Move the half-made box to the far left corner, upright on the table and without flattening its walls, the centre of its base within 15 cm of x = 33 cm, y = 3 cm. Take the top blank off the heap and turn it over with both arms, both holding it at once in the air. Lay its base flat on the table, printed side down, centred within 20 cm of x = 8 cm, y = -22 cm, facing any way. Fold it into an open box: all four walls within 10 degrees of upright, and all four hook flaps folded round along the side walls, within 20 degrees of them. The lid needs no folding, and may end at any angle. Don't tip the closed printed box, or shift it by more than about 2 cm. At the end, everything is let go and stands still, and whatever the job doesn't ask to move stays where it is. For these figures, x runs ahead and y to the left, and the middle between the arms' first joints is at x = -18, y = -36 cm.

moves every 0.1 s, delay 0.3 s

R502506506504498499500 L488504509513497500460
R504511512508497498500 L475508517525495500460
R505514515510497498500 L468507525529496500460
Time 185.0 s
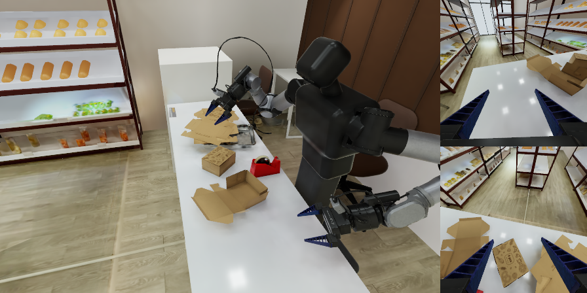C534 R486645527428559462452498588104e574645577 L571676386404528505505501600103e689613394

R505514514510497498500e508487515 L469506526529496499480
R505515515510497497500e509485516 L469503532530498498492
R505515515510496497500 L468500536530501497500
R506515514510496498500 L469497542529505494500
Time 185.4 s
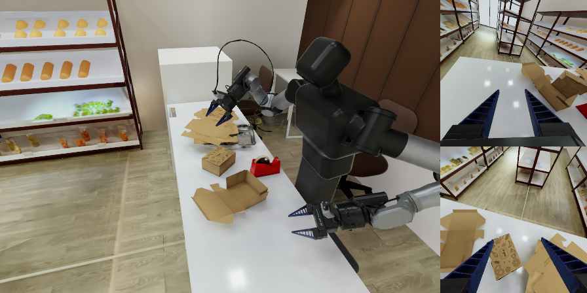C534 R488649531431564466448489585104e575643579 L562679392404527507498467595055e684621389

R506514514510497498500 L471496546528507492500
R505514514510497498500 L475495552525509490500
R505515514510496498500e507488510 L478495555523511489500
R505516514510496497500e508488510 L483494557520514487500
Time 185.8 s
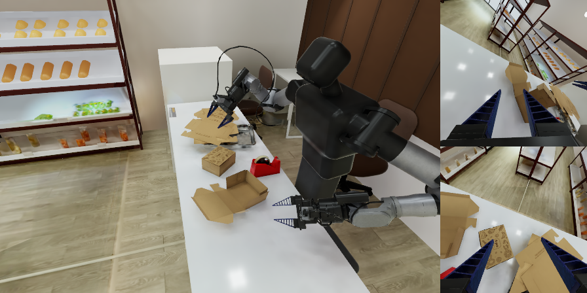C534 R490655537435570472443479580104e578639584 L549679407406528521495430571051e674630380

R506516515510497497500 L487496557518516485500
R505516514509497498500 L494498558513517482500
R505517513509497498500 L498499557509519480500
R505517512509497498500 L505499555504520479500
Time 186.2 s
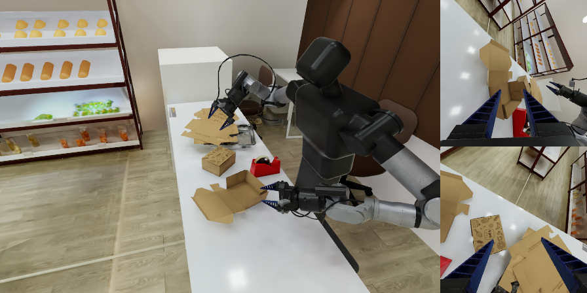C534 R492660543438576479439470573104e581635587 L541678430418533546490412545051e654634368

R505517512508497498500 L509502549499520479500
R505517512508497498500 L513503541493517479500
R504517512508497498500 L514505532487516479500
R504518511508497498500 L514505521482513481500
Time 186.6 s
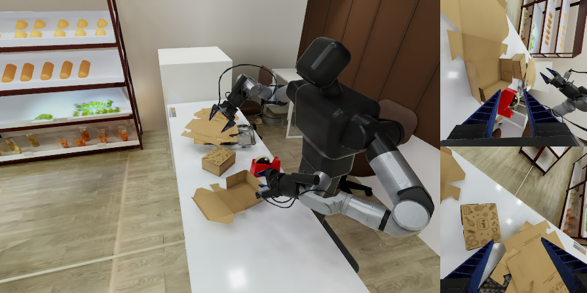C534 R493667548441579486435463566104e583634588 L543679453446549569472413540051e627632360

R504518511507497498500 L512507512479510483500
R505518510507497498500 L509509501476507486500
R504518511507498498500 L506511494473504488500
R504518510507498498500 L502511487472501491500
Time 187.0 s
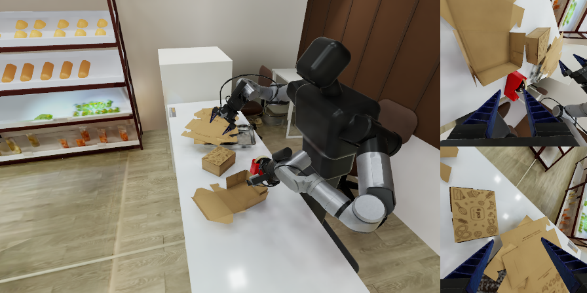C534 R495674553443582492431457558104e585634589 L549682464480574564458435563051e601633366

R504518511507498498500 L500511483471499493500
R505519510508497498500 L496511478470496495500
R505519511508497498500 L495509477470495497500
R503511506504498499500 L496505487483497499500
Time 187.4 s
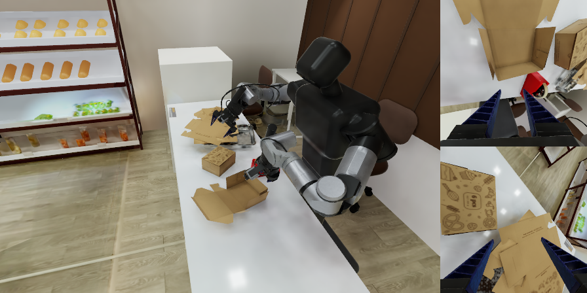C534 R496681557445583499428453552104e586634589 L552687461497595531451471583051e579628379

R501504502 L498501497495500500500e493488506
Le497490499
L498500499
hold
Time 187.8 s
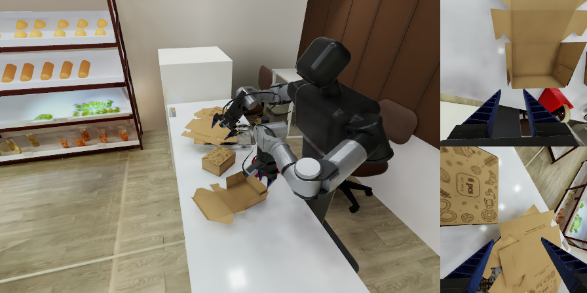C534 R498686560446584504426451546104e588634590 L551690454500600500447500585051e568624391

hold
hold
hold
R493511501 L500512500
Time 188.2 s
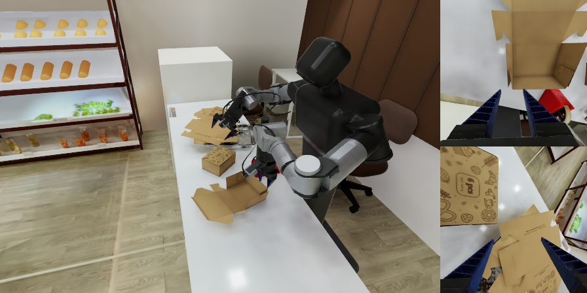C534 R497686560446584504426451545104e587634589 L551690454500600500447500585051e567622391

R486523501 L500524500
R484529500 L502530499
R484529500 L502530499e503507500
R485526500 L502527499e502506500
R487523500 L500524498
R490517500 L501520499
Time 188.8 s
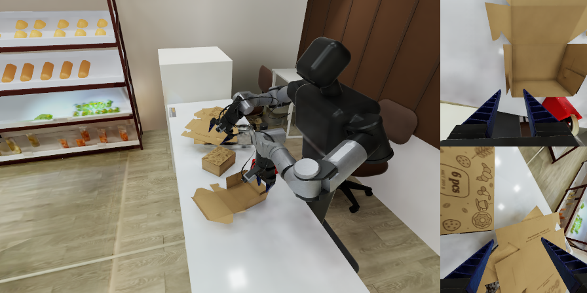C534 R492695561446584504426450545104e585638587 L551699454500600500447500585051e568625391

R492513500 L502517499
R493502501502501505500 L501509500500500500460
R494493503505503509500 L501503500500500500460
R500481501507503511460 L500501500500500500463
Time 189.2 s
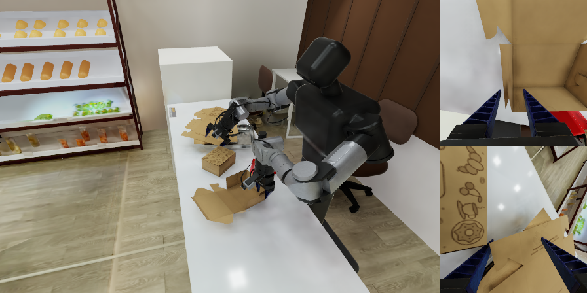C534 R487703561446584504426450545104e583641584 L551707454500600500447500585051e569628392

R503472499509503513460 L500501500500500500483
R505470497510503514460
R507474495509502514460
R507477495508502514460
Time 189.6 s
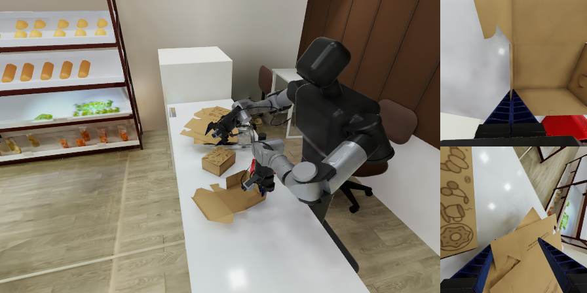C534 R485698563435575514436436543081e586644582 L551709454500600500447500585002e570629392

R508480496508502513460
R507482496508502512474
R506483496508502512492
R505496495504501507500
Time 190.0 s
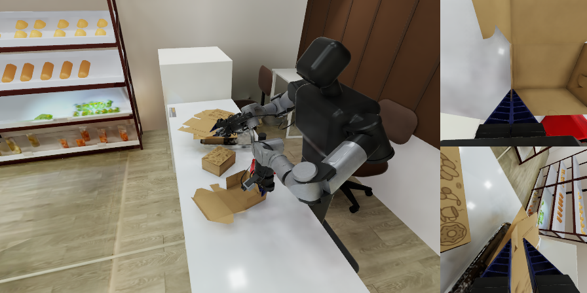C534 R487686563422556527453419534018e591648580 L551709454500600500447500585002e570629392

R506509495
R504509498
R503506499
R501503499
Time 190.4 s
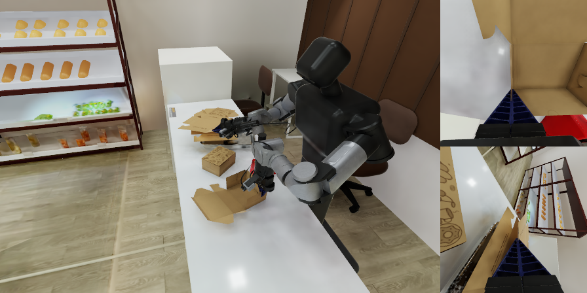C534 R489682561416543532465410528002e595652578 L551709454500600500447500585002e570629392

hold
hold
hold
hold
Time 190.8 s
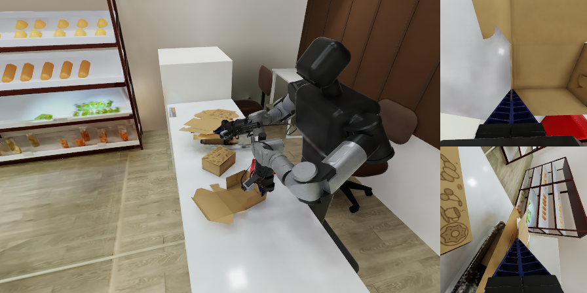C534 R489684561416543532465411528002e596652577 L551709454500600500447500585002e570629392

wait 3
R492482490498502507499 L495483490500499500499
R483465480495503514499 L489466481
R480457474493503518499 L481472466501497501499
R482456477494505518499 L482489456501495501499
R484456479493505518499 L485498448500493500499
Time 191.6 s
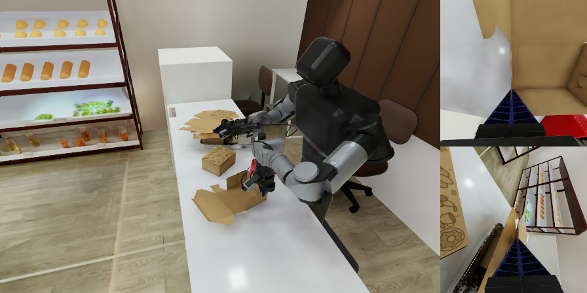C534 R487680559414538534472409530002e595654574 L550705451501600499446501584002e570627389

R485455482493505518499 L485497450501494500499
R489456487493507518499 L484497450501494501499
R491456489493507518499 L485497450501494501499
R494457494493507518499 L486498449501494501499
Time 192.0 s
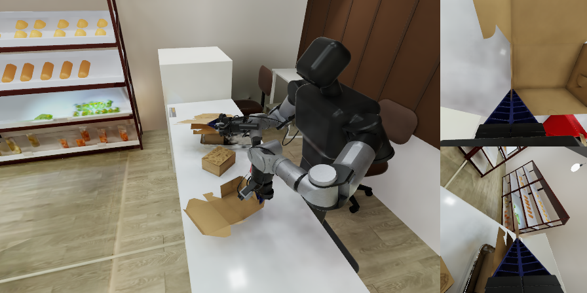C534 R480661550409517537499408540002e588660565 L544701432501600499441501581002e576621378

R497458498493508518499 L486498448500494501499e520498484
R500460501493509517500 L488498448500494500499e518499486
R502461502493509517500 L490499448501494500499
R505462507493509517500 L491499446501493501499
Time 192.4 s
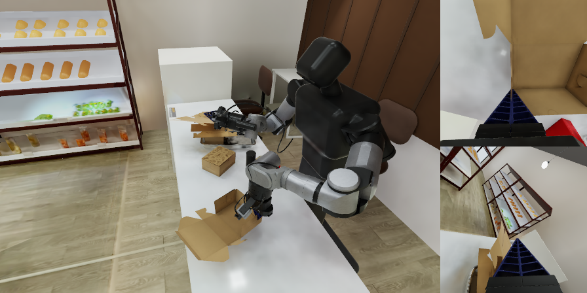C534 R477642547411497546528417548000e581663555 L539701410500600500435501576002e585617369

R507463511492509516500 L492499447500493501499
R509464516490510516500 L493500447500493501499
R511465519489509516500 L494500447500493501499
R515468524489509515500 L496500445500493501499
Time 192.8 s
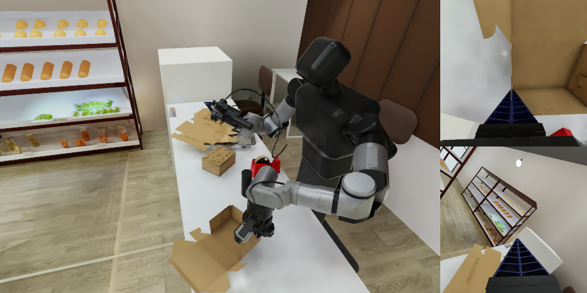C534 R479626549421481558553432550000e573663547 L536701388501600500430501571002e591616364

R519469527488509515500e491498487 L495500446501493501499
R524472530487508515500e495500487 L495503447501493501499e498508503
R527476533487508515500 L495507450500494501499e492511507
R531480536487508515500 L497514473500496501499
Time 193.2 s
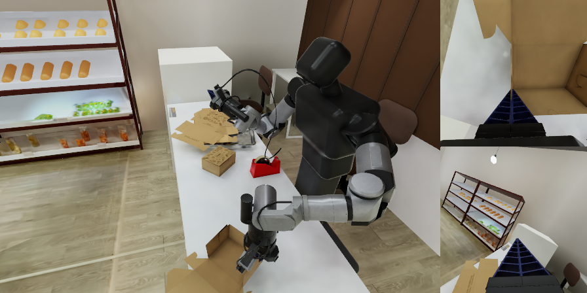C534 R484612557435475572573454551000e567661543 L535702366501600499424501565002e594615362

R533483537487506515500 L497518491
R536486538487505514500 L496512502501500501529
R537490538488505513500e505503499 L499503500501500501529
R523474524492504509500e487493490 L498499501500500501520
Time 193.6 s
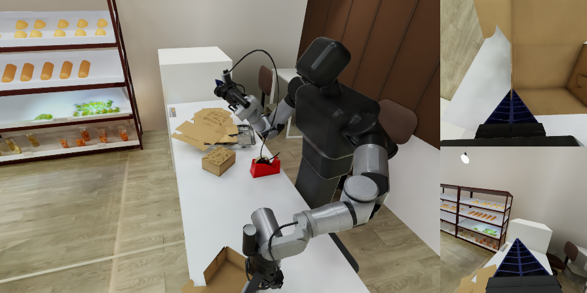C534 R494604569447477581584477549000e566661540 L534706350501600499420502560002e592618364

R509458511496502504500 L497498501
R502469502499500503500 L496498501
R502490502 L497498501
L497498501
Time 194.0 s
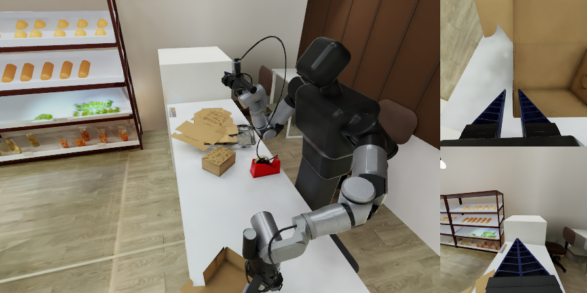C534 R506595582456482588590498545000e564660539 L534709350501600499420501560029e591620365

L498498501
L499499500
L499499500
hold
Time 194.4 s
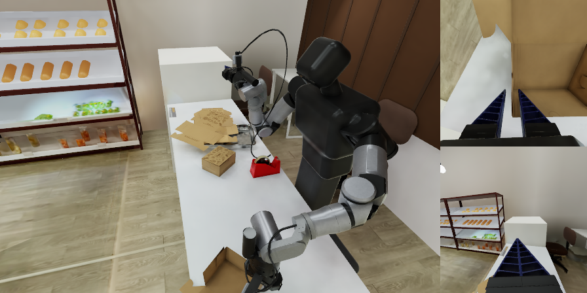C534 R506590583456482588590501545000e559656538 L534709350500600499420501560029e591620365

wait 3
R483516496501494492540
R466532492502488484540
R461540492503486481540
R461540492503486481540
R462541492503487480540
R463541492503487480540
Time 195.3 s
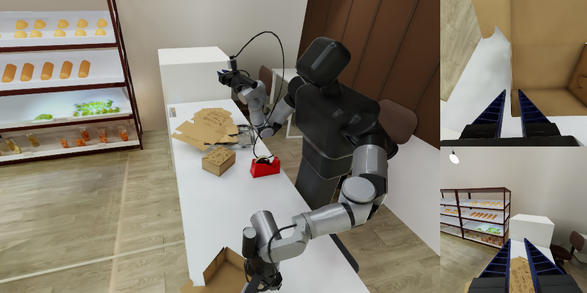C534 R497598580444487582583487555038e562658540 L533709350500600499420500560029e591620365

R467544490504485479528
R471546489504484478514
R478548487504484477500
R482549485504484477500
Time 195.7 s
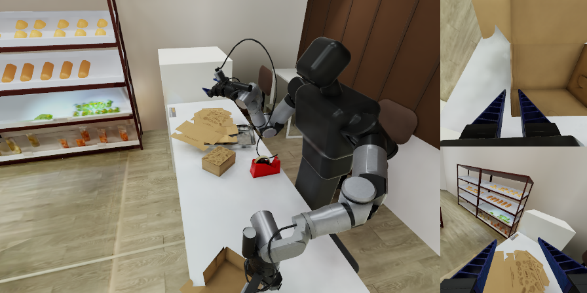C534 R481615576426502567562463570095e567660544 L533709350500600499420500560029e591620365

R488550484504483477500
R493550484504483476500
R499549483504484476500
R503549482504483477500
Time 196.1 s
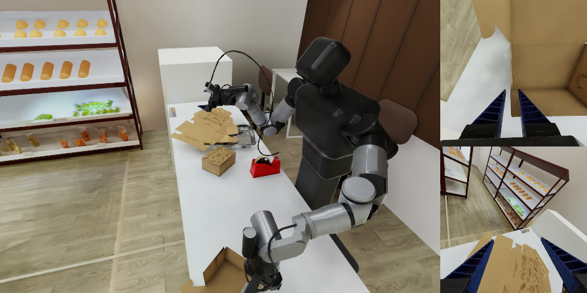C534 R472635569416526547527444578103e570660550 L533709350500600499420500560029e591620365

R506549481504483477500
R509550481504483476500
R509550479504483476500
R508549479504483477500
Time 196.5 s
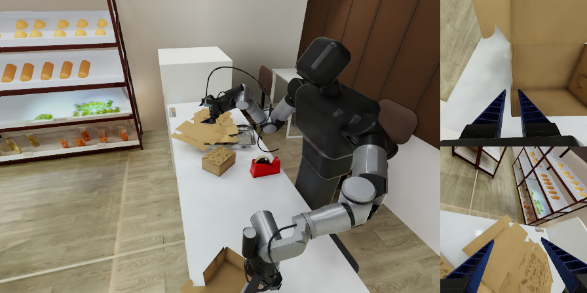C534 R471655560419552528486437576103e571659555 L533709350500600499420500560029e591620365

R508549478504483476500
R509549478504483476500e483485507
R505529487502490486500e490489508
R501509499501497496500
